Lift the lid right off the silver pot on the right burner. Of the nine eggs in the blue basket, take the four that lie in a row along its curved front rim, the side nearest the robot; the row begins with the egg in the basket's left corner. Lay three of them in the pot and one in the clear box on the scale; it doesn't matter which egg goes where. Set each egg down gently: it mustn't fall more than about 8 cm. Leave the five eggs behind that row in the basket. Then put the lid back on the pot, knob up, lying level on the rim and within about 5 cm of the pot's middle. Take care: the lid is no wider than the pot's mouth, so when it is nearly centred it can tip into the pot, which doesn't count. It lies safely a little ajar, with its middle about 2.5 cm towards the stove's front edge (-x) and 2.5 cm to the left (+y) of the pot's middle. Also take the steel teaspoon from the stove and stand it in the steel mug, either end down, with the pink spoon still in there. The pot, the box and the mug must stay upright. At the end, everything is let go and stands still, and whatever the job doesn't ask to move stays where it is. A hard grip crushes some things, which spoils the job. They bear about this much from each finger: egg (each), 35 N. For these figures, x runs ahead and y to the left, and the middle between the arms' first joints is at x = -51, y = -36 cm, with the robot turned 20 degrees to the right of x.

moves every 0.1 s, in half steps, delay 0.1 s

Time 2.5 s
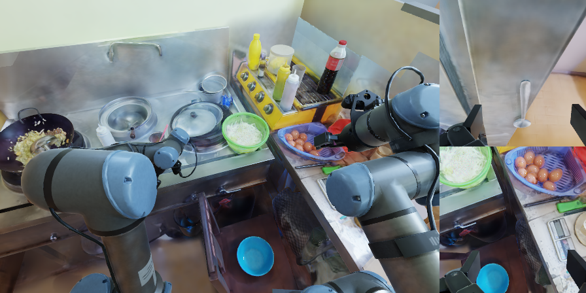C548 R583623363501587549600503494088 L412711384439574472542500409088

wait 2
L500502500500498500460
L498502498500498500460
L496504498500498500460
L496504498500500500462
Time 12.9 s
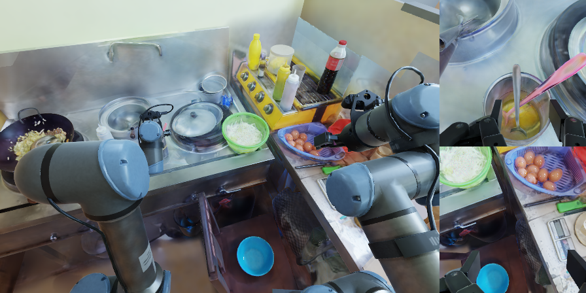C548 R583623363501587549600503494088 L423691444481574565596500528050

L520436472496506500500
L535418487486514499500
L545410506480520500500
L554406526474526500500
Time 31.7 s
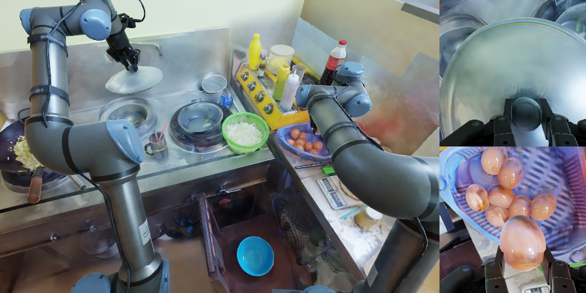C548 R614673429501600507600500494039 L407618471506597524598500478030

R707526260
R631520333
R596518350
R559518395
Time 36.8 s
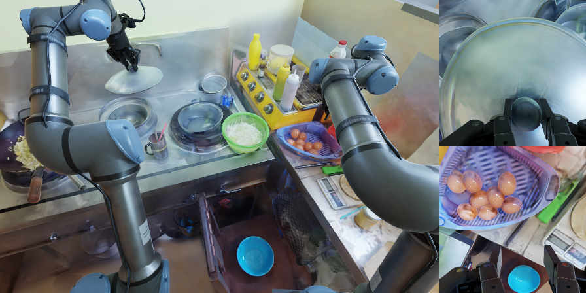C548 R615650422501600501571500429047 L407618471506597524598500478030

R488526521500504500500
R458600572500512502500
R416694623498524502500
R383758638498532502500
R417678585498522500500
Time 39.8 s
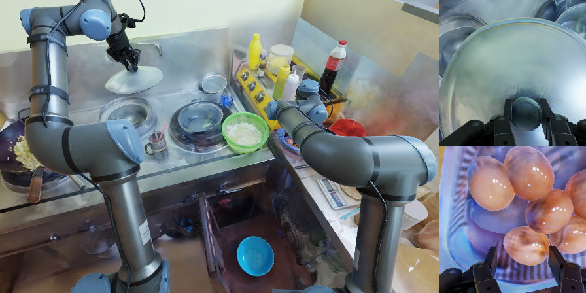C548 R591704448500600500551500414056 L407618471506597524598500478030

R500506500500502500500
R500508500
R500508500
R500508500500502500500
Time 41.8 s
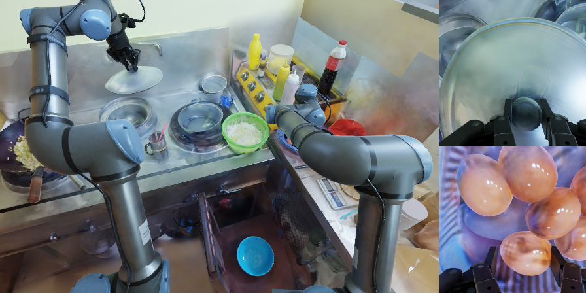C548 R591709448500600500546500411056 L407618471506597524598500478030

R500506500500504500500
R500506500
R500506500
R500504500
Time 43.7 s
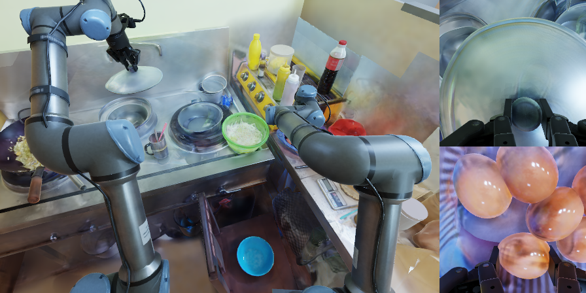C548 R591710448500600500544500410049 L407618471506597524598500478030

R498444502
R494424504
R471406510510488499490
R449402516516476499490
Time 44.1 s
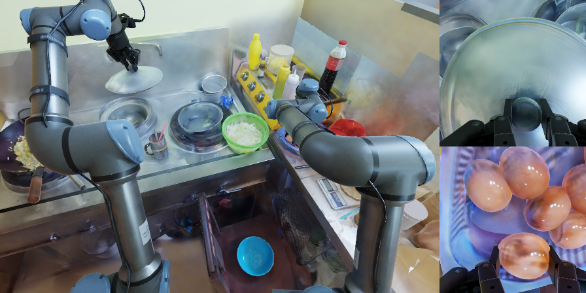C548 R590701448500600500545500411049 L407618471506597524598500478030

R424408524522466498490
R412420527520466498490
R402426530520466496490
R402428530520468496490
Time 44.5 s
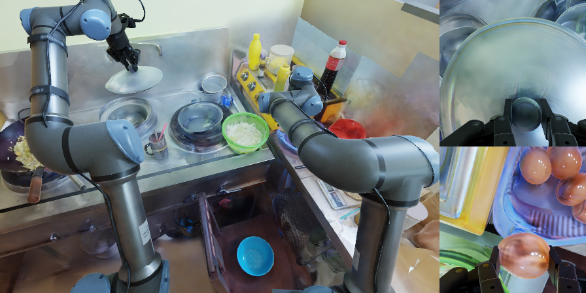C548 R576686453500599511561509421049 L407618471506597524598500478030

R402426532522468498490
R402426532522468498490
R402426530520466498490
R402426530520466498490
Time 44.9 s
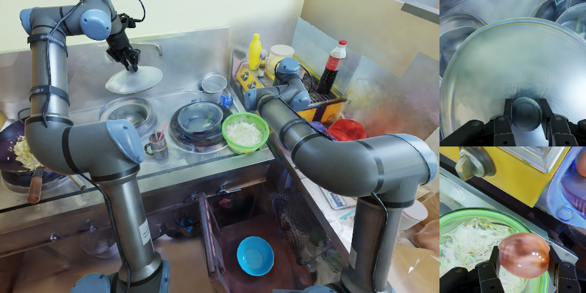C548 R559674458498597523576516437049 L407618471506597524598500478030

R402426530520466498490
R400424530522468498490
R416434525518472499490
R430444522516476499490
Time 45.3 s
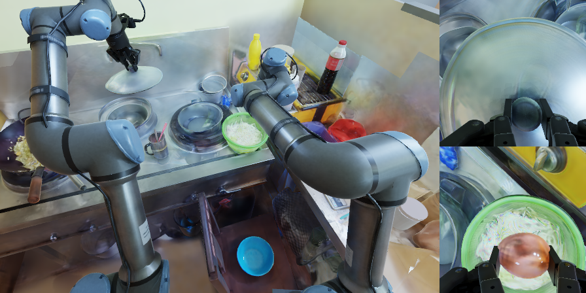C548 R541662463493594533587522456049 L407618471506597524598500478030

R463466513508486499490
R482482505504494500490
hold
hold
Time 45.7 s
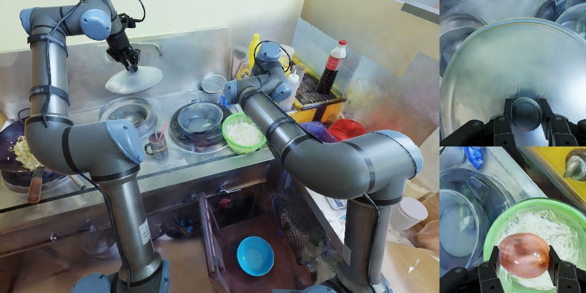C548 R534657465491592537591523465049 L407618471506597524598500478030

hold
R491506511
R465526539504496500490
R424556581506492500490
R387590612508486499490
R358622628510482499490
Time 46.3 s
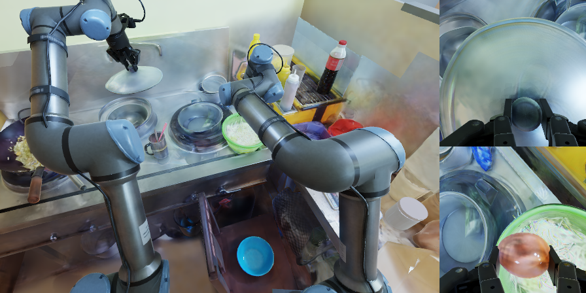C548 R526663474490592539592524468049 L407618471506597524598500478030

R338652630512480499490
R329672619512480499490
R332684600512480499490
R344682575510482497490
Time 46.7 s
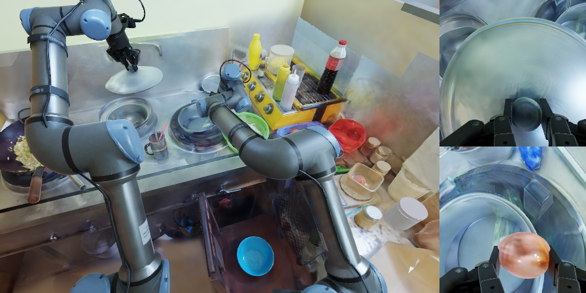C548 R497690497485589544595525481049 L407618471506597524598500478030

R368666551510484497490
R398632531508488499490
R437588515506492500490
R470538506
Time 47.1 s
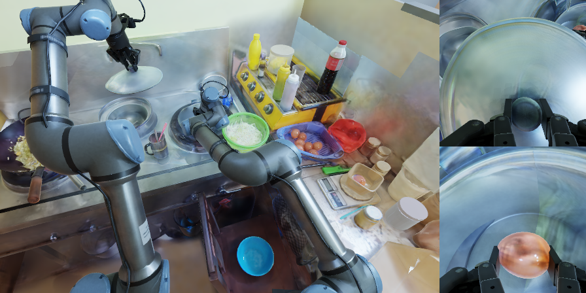C548 R475718506482586547596525491049 L407618471506597524598500478030

R490510501
hold
hold
hold
R500500500500500500514
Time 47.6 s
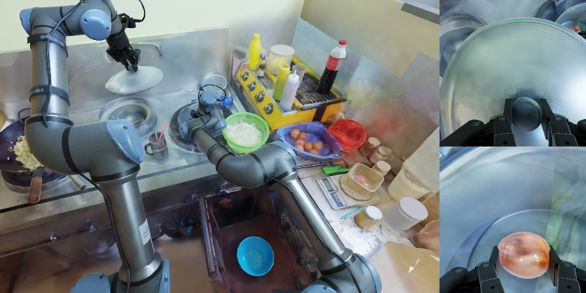C548 R472721506481586547596525492048 L407618471506597524598500478030

R500500500500500500512
R500500500500500500512
hold
hold
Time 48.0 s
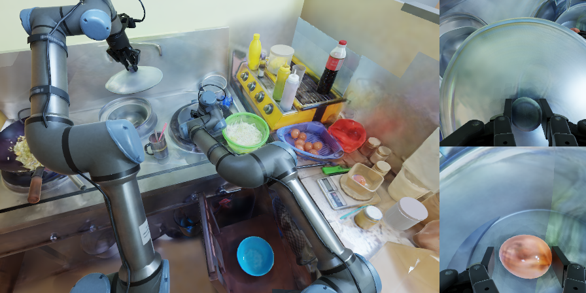C548 R472721506481586547596525492061 L407618471506597524598500478030

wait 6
R502486496
R503472494
R509442485
R512422479
R537408463494506500500
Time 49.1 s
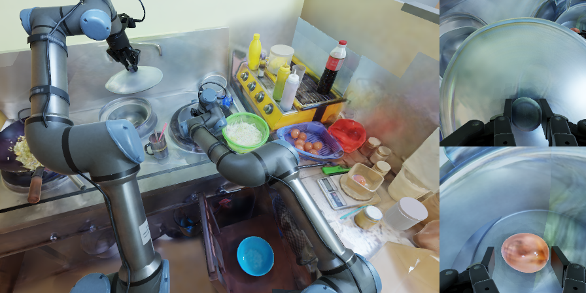C548 R473716504482586547597525492061 L407618471506597524598500478030

R560404453486514499500
R583408441480522500500
R591414440480522500500
R595422438482522500500
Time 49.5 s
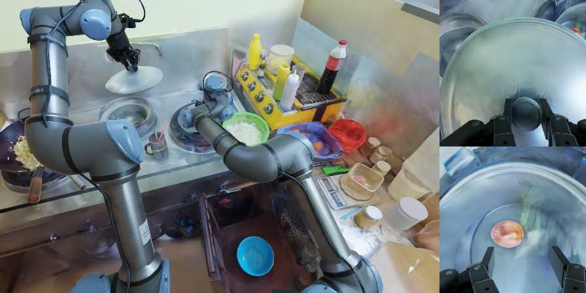C548 R484700495486590541595523482061 L407618471506597524598500478030

R595422438482522500500
R595422436480522498500
R595422438480522498500
R595422438480522500500
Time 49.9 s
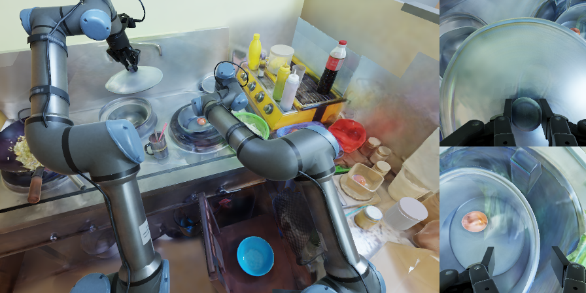C548 R501687484492595531592519466061 L407618471506597524598500478030

R595424438480522500500
R595422436480522500500
R593422438480522498500
R593420438482522500500
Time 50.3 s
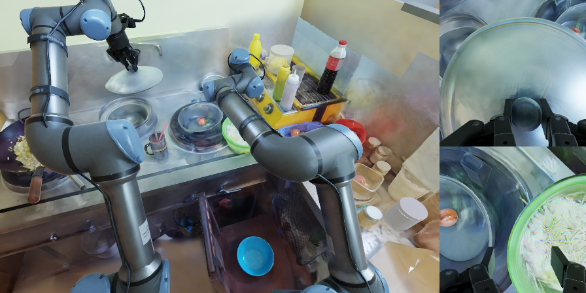C548 R518674473496598519587513452061 L407618471506597524598500478030

R595422438482522500500
R595422436482522500500
R595420436480522500500
R580430447484518499500
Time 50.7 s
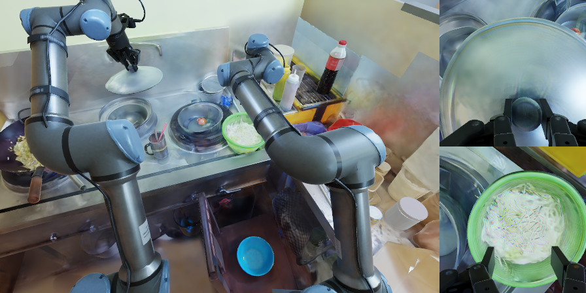C548 R536660461499600507579505439061 L407618471506597524598500478030

R567440456486516499500
R536466475494508499500
R517482489
hold
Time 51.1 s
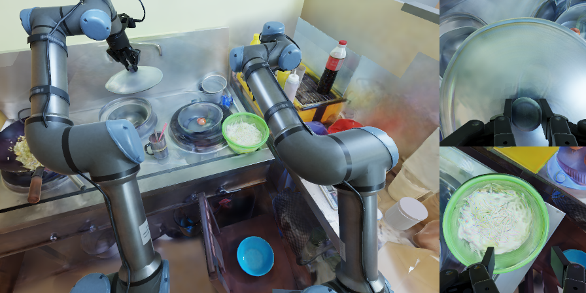C548 R546652454500600500574500432061 L407618471506597524598500478030

R500496500
R500496500
R500496500
hold
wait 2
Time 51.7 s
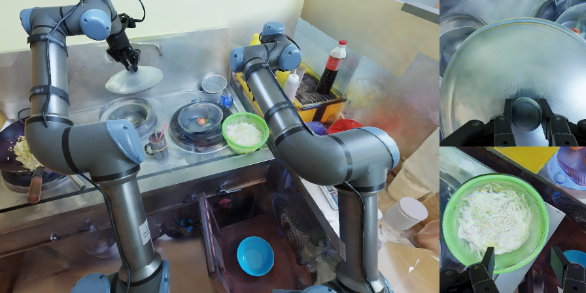C548 R546651454500600500574500433061 L407618471506597524598500478030

R512510501
R547542504
R595586504
R640628494
R667652476
R681664453
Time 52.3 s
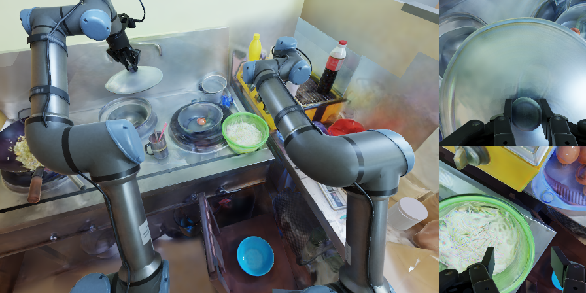C548 R564668454500600500574500433061 L407618471506597524598500478030

R677662433
R656644421
R622614424
R578572445
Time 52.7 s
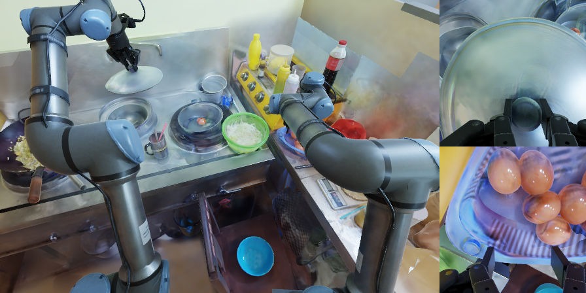C548 R594695443500600500574500433061 L407618471506597524598500478030

R536534473
R509510493
hold
hold
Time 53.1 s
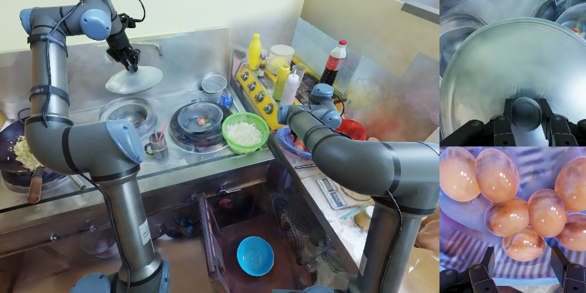C548 R601702438500600500574500433061 L407618471506597524598500478030

hold
R500518498
R498552496
R498566496
R498548496
R500518498
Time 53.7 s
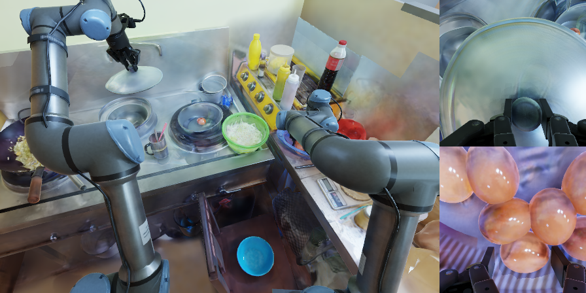C548 R601709437500600500574500433061 L407618471506597524598500478030

R500506498
R500504500
R500504500
hold
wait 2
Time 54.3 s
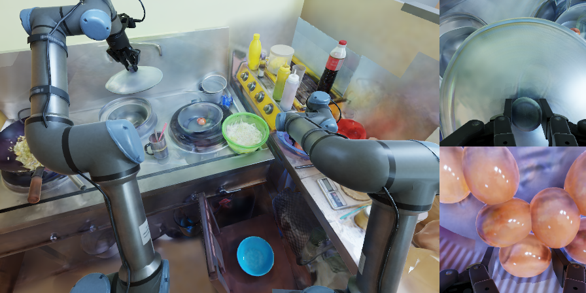C548 R601710437500600500574500433061 L407618471506597524598500478030

hold
hold
R500500500500502500465
R500500500500502500465
R500500500500500500467
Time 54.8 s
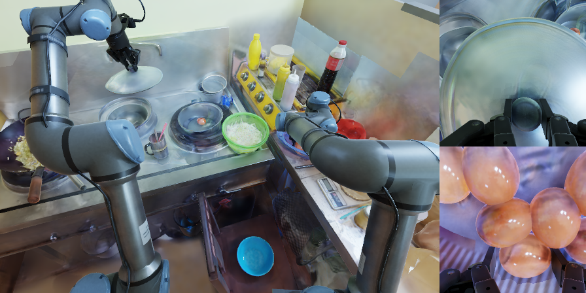C548 R601710437500600500573500432053 L407618471506597524598500478030

R500500500500500500477
R500500500500500500478
R500500500500500500478
hold
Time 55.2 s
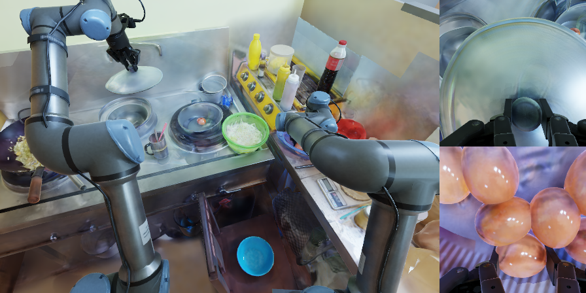C548 R601710437500600500573500432047 L407618471506597524598500478030

hold
hold
hold
R500486500
R500470500
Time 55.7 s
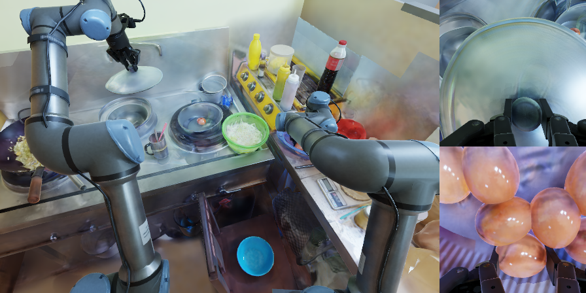C548 R601710437500600500574500432047 L407618471506597524598500478030

R496442502
R494420504
R470404521508490501490
R445398535514480501490
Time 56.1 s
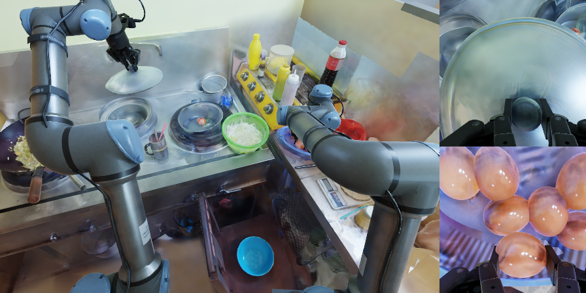C548 R600701437500600500574500433047 L407618471506597524598500478030

R418404551518474502490
R410414554516476501490
R406422558516476501490
R404422558516476501490
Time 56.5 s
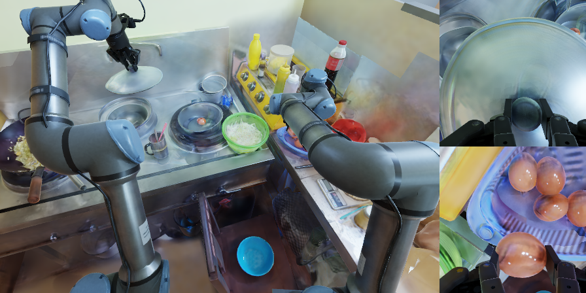C548 R586685446498600509583507444047 L407618471506597524598500478030

R407422560518476502490
R404424558516476503490
R404428558516474501490
R404428558516474501490
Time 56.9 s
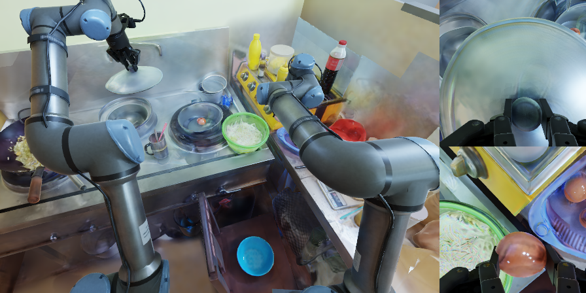C548 R569671457495598519590513458047 L407618471506597524598500478030

R404428558516476501490
R406426558516476501490
R404426558516476501490
R406428558516474501490
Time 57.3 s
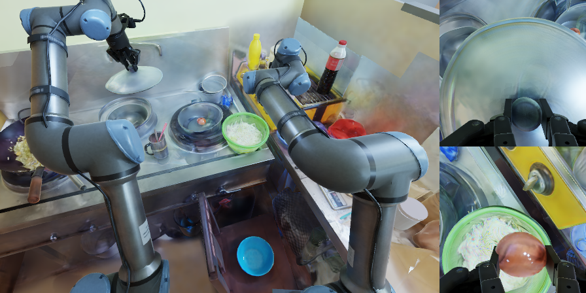C548 R552658467491596528595516474047 L407618471506597524598500478030

R418438549512478501490
R431448542510482501490
R462472521506492501490
R481488510
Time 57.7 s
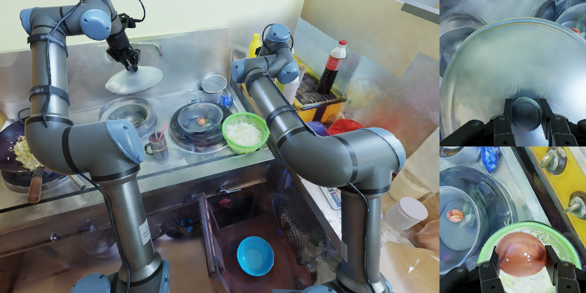C548 R538647476487593534597519488047 L407618471506597524598500478030

hold
R498494500
hold
hold
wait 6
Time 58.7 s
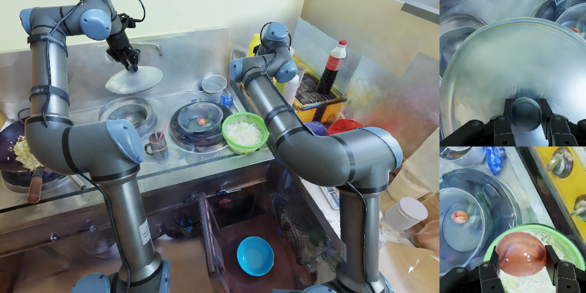C548 R537646477486593535597519488047 L407618471506597524598500478030

hold
R483518511
R435568540
R369642571
R308714586498498498490
R362656556
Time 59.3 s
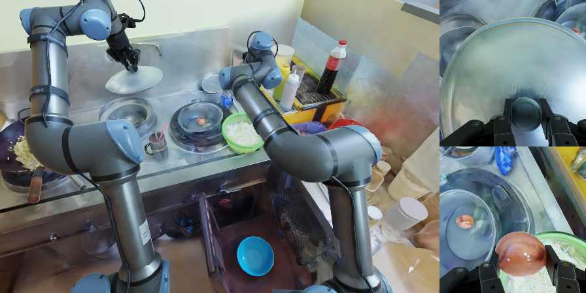C548 R522661485486593535597519489047 L407618471506597524598500478030

R347678545
R328706532
R346686527
R368670507
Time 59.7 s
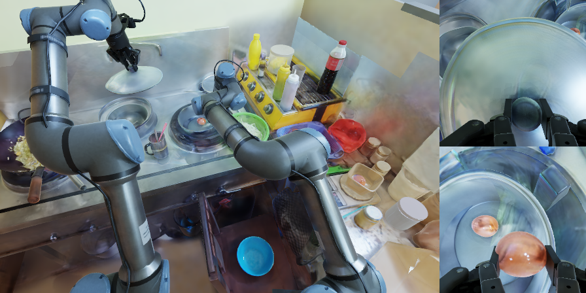C548 R492695493486593535598518489047 L407618471506597524598500478030

R387654497
R383656492
R447576492
R490526497
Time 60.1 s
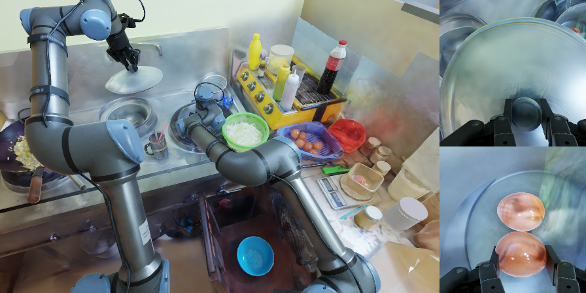C548 R472720493486593535598518489047 L407618471506597524598500478030

R502510500
R502510500
R502508500
R502504500
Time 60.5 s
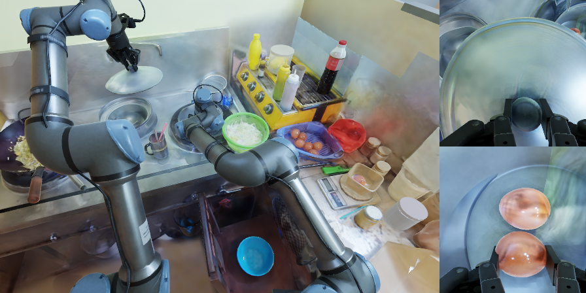C548 R471722493486593535598518489047 L407618471506597524598500478030

hold
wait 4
R500500500500500500514
R500500500500500500513
R500500500500500500513
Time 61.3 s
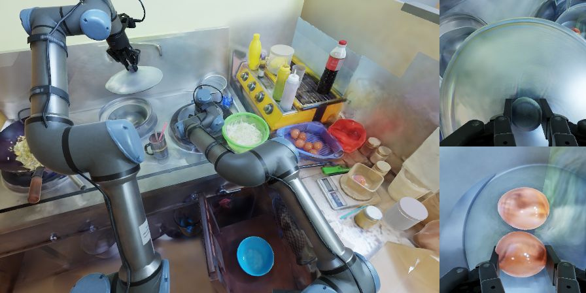C548 R471722493487593534598518489051 L407618471506597524598500478030

R500500500500500500505
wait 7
R500486498
R501472494
R505444490
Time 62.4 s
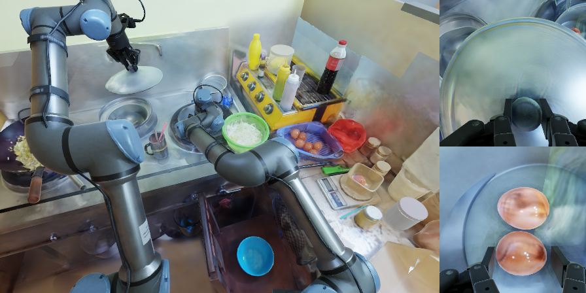C548 R471722493487593534598518489060 L407618471506597524598500478030

R509422485
R530406473496502498500
R549402462490502497500
R574408452486504497500
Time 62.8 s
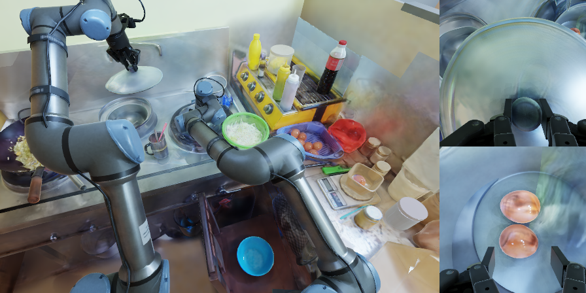C548 R475709489488594532598517488060 L407618471506597524598500478030

R582418447486504497500
R590426444486506495500
R588424445486504495500
R590426444486504495500
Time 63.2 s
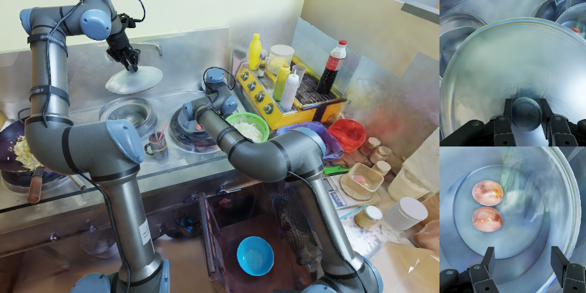C548 R489695480491597524598513484060 L407618471506597524598500478030

R590426444486504495500
R590426444486506495500
R590424444486506495500
R590426444486504495500
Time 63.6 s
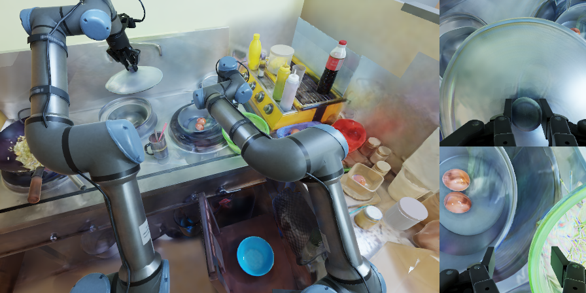C548 R506683470495599514598508480060 L407618471506597524598500478030

R588426445486504495500
R588426445486504495500
R588424445486506495500
R576434453488504497500
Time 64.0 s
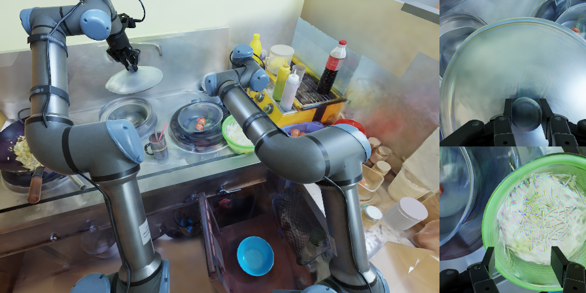C548 R522670460498600505597503477060 L407618471506597524598500478030

R565444460490504497500
R534466479
R515480491
R500494500
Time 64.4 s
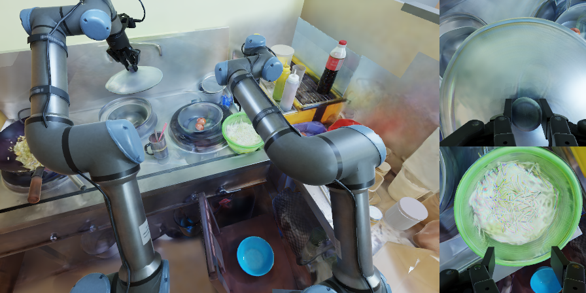C548 R532662454500600499597499475060 L407618471506597524598500478030

R500496498
R500496498
R500496498
R500496500
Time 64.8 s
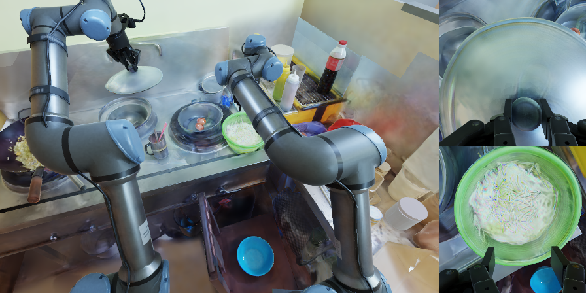C548 R532662454500600499597499475060 L407618471506597524598500478030

hold
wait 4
R520508502
R575534504
R651568501
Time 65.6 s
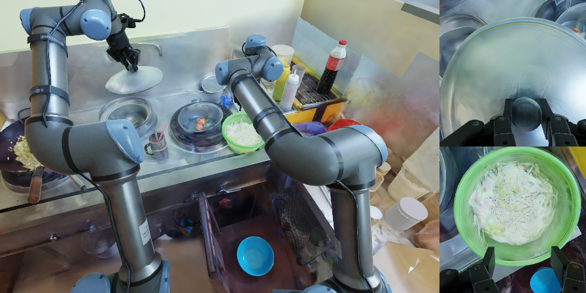C548 R534663454500600499597500475060 L407618471506597524598500478030

R722600486
R764620460
R779630429
R678582445
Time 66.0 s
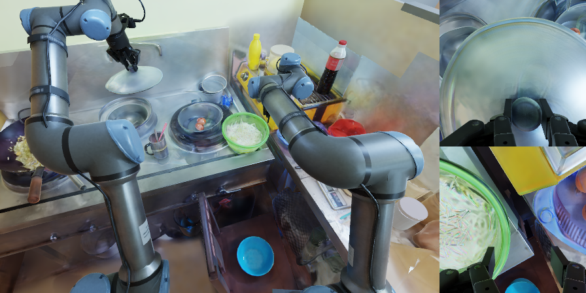C548 R573681450500600499597500475060 L407618471506597524598500478030

R665578428
R658576417
R686592390
R612556424
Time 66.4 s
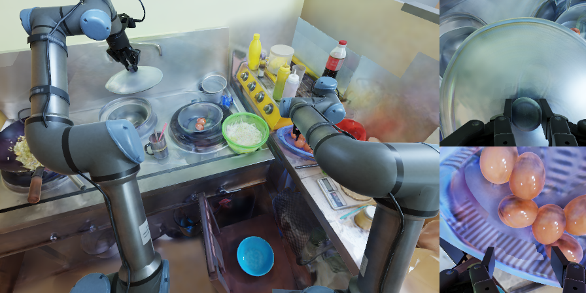C548 R606697435500600499597500475060 L407618471506597524598500478030

R549526464
R513506491
hold
hold
